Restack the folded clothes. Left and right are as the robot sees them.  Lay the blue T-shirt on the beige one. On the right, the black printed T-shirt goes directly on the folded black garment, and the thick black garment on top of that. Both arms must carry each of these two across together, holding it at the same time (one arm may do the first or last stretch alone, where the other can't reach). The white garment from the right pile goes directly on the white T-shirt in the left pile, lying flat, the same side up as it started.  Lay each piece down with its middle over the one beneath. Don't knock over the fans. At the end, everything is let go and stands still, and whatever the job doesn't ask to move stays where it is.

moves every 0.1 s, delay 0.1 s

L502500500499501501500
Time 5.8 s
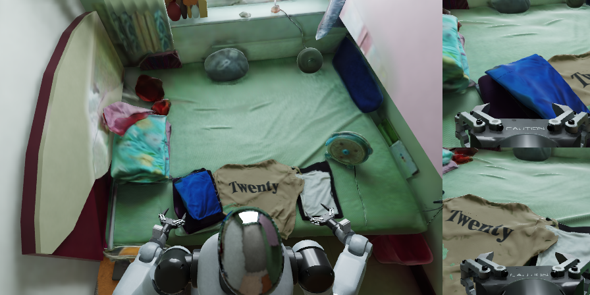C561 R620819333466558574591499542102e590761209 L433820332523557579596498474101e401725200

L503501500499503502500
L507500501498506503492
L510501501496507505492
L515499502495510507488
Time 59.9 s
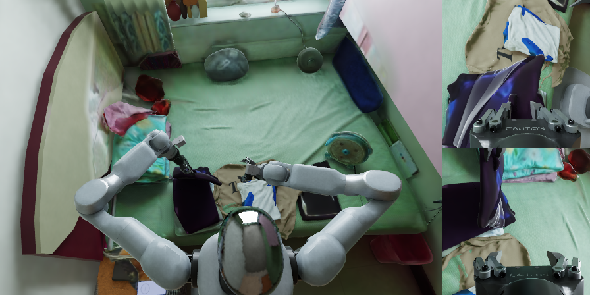C561 R518774372458579544524463590077e631687312 L458782370541590485534469411032e390687305

R467478515503502502500e474479526 L500465522491504508490
R464477514503500502500 L503461529494504507490
R470482511503500501500 L498475522496502506490
R477487509 L495485514497501505490e527476517
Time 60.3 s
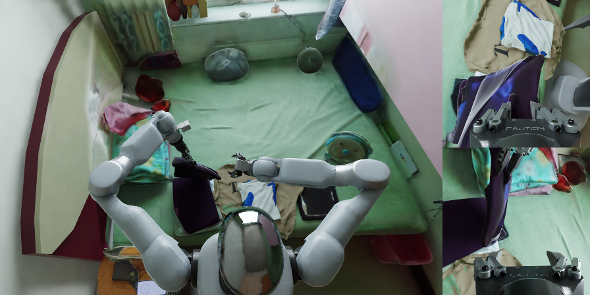C561 R504766376456576547527461588077e622682321 L459770376533591473533462413032e401677316

R473492503501501500500e474483519 L499487512499501503490e524475512
R470494503502502500500e469483521 L497490509499501503490
R476496501 L497495505
R480501498 L499497504
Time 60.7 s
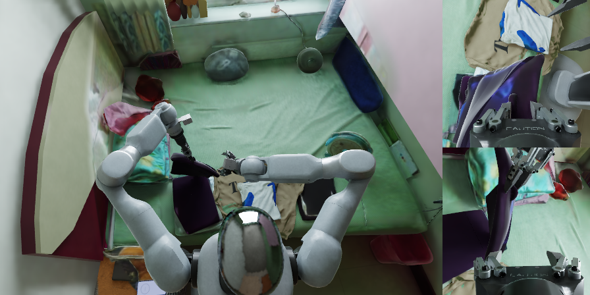C561 R493763377455575549528460587077e612679328 L458766379529591469533460414032e409671321

R479502497e475488512 L499498502e510485502
R479504495e473483511 L499499502e513482502
R490502500 L497499502
R493502501 L498500501
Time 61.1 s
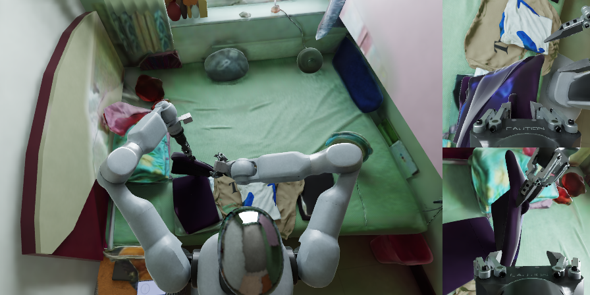C561 R483763375455575549528460587077e601675333 L458765380529591469533460414032e412666322

R492503499e482481503
R492503498e480475502 Le513485503
R497501502 Le516482503
R498502503 L496501501
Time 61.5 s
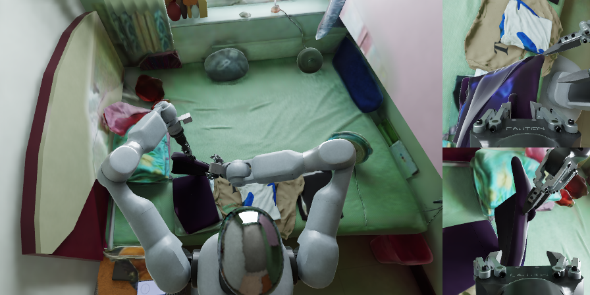C561 R478764373455575549528460587077e594670335 L458765380529591469533461414032e414664323

R498502501e486479499 L499501500
R498501501e483474497 Le514486503
R500500503 Le518483503
R500501502 L497500501
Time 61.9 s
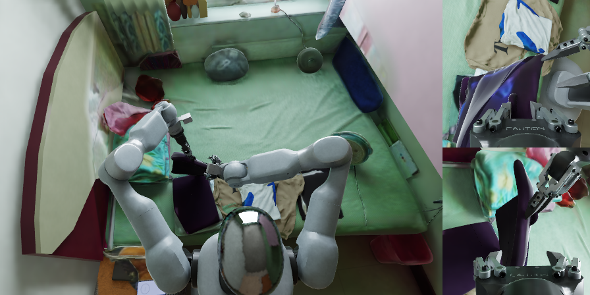C561 R476764373455575549528460587077e589664335 L458765380529591469533460414032e417661323

R501502502e490485498
R502501503e492485497
R505500504 Le512491502
R505500503 Le511492502
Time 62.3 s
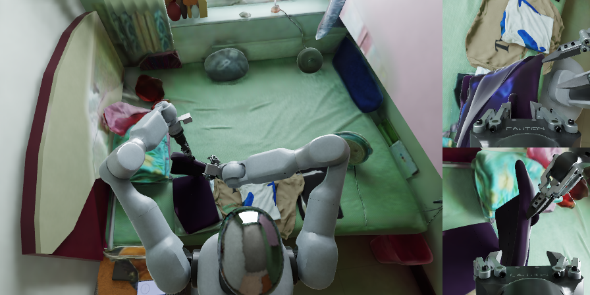C561 R475765372455575549528460587077e586661335 L458765380529591469533461414032e419659323

R504500503
R504500503
R503501502
R502500501
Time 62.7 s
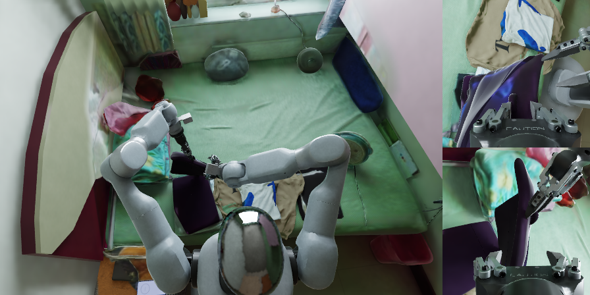C561 R476765373456575549528459587077e586661335 L458765380528591470533461414032e421658324

hold
hold
hold
hold
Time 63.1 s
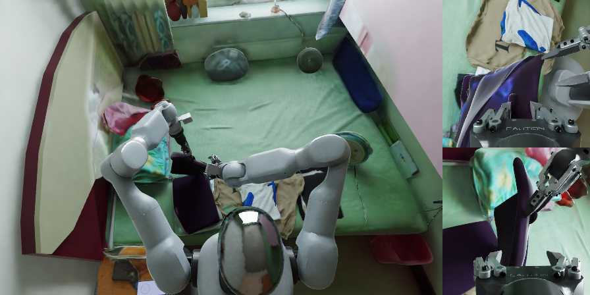C561 R476765373456575550528459587077e586661335 L458765380528591470533461414032e421657324

R498504503500500501493
R495508507500500501493
R491518513499500500490
R489521516500500500493
R492517513
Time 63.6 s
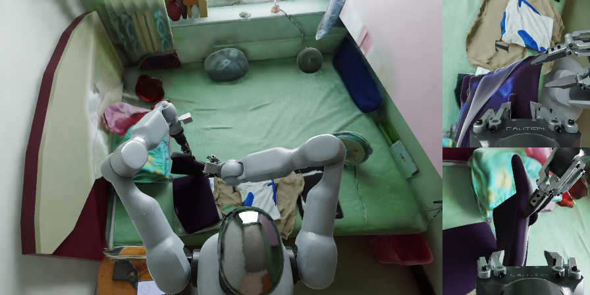C561 R473769377455574550528459587067e583663336 L458765380528591470533461414032e421657324

R493514510499501501495
R493513509
R494512509
R495510507
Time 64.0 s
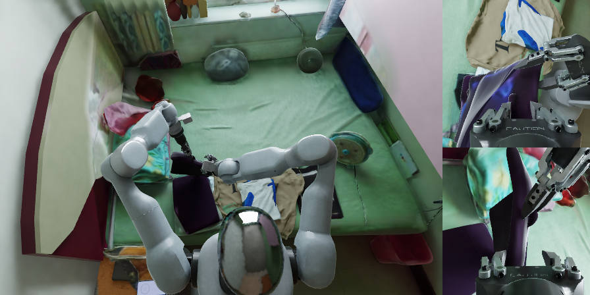C561 R470774381455574550530460587061e579668339 L458765380528591470533461414032e421657324

R496508506
R497507504
R497506503
R497505503
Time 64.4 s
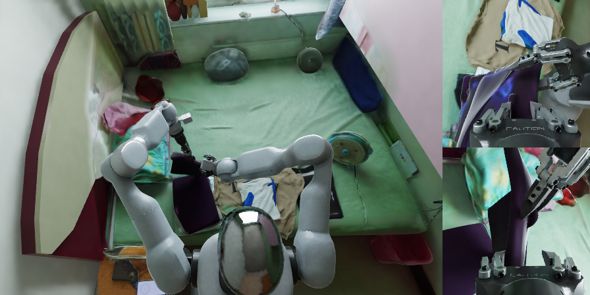C561 R469777383455574550530460587061e577670340 L458765380528591470533461414032e421657324

R497506503e501511503
R497506503e502512503
R497504502
R498501501
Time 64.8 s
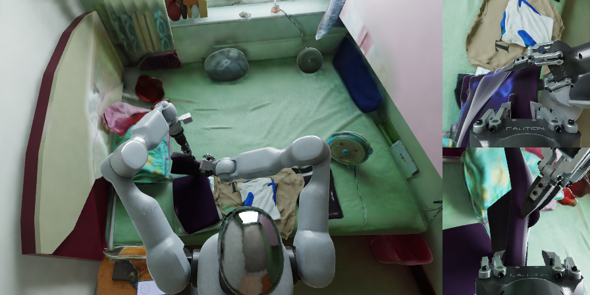C561 R468779384455574550530460587061e577673341 L458765380528591470533461414032e421657324

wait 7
R499500499
R499501497
R499501498500500500491
R500501498500500500491
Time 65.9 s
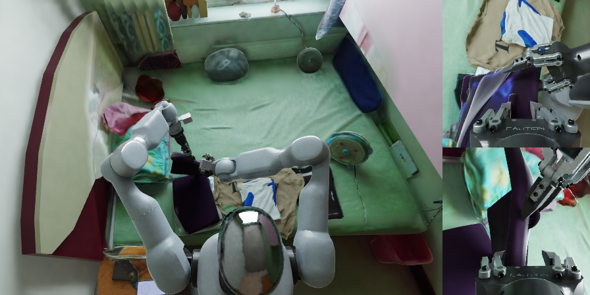C561 R467779384455574550530460587060e577674341 L458765380528591470533461414032e421657324

R500500499500500500494
hold
hold
hold
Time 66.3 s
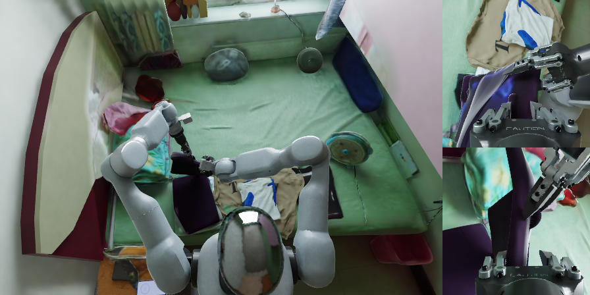C561 R467779384455574550530460587053e577674341 L458765380528591470533461414032e421657324

hold
R500500500500500500460
R500500500500500500460
R500500500500500500460
R500501499500500500477 L500500501500500500471
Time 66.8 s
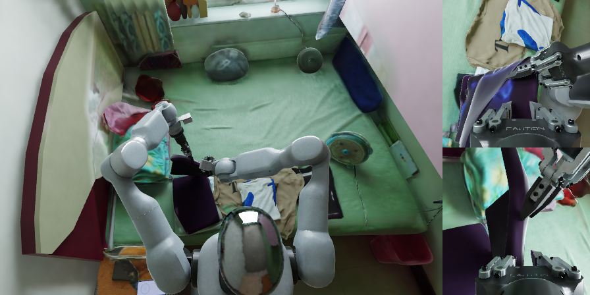C561 R467780384455574550530460587023e577674341 L458765380529591469533461414022e421657324

R500499501500500501480 L499501501500500501488
R499499500500500501480 L499501501500500501491
R499499500500500500480 L499501501500500500491
L498501500500500500491
